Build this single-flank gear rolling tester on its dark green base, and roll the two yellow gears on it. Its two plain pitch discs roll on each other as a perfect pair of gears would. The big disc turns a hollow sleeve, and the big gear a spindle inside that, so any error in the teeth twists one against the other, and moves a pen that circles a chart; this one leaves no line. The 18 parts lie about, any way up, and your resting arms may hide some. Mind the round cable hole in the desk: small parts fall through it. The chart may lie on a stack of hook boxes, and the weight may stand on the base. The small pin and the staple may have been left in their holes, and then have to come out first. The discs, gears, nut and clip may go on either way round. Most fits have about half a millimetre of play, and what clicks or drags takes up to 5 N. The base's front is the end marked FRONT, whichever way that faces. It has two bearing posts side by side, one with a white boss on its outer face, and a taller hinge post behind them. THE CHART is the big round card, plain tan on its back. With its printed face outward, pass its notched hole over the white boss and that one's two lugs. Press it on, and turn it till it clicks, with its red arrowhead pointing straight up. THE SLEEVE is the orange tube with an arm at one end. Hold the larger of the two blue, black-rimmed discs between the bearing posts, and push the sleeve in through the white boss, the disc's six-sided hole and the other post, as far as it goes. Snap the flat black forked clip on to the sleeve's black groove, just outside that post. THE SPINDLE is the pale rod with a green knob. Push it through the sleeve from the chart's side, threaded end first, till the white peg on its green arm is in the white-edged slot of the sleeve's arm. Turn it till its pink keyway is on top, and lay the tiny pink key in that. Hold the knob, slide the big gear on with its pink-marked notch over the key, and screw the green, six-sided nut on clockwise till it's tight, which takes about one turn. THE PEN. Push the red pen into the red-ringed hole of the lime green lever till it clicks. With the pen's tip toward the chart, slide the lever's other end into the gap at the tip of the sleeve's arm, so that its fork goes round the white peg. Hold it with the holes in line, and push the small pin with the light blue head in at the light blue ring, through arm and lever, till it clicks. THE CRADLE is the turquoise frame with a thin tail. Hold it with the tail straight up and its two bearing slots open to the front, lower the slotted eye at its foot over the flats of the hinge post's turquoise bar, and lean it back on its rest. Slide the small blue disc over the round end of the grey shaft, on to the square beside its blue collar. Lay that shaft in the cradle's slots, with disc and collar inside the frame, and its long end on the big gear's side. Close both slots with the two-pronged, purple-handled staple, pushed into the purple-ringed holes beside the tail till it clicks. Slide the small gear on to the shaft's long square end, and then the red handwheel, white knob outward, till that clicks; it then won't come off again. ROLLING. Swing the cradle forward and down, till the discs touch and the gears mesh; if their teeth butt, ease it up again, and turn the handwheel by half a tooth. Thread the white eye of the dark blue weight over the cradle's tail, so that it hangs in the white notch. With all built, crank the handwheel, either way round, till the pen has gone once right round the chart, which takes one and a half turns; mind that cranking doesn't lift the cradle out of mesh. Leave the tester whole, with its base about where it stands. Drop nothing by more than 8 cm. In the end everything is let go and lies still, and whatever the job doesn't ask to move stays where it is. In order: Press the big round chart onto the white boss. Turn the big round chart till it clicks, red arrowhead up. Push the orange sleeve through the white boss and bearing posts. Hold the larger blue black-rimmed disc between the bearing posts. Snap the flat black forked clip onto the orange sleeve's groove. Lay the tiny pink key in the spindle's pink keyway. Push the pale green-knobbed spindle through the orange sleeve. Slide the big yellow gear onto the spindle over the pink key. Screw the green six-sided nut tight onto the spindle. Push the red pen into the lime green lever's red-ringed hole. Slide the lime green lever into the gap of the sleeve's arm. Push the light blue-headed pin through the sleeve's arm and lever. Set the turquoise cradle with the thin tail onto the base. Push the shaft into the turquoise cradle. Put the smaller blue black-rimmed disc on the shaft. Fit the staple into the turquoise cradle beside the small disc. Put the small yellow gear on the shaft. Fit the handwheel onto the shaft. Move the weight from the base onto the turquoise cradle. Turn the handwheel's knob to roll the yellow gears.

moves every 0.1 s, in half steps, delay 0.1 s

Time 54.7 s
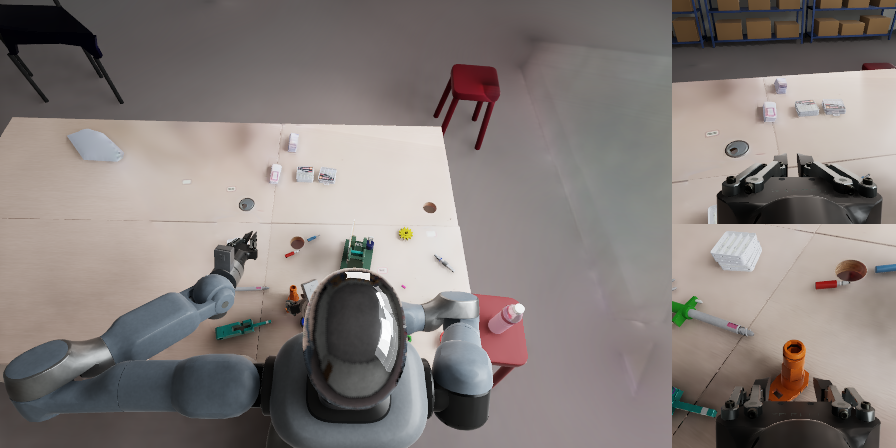C559 R467811360463580547588515545047e585760327 L439768398516548586598501481012e365699275

R497508508
R497508508
R495510508
R495512508e495494508
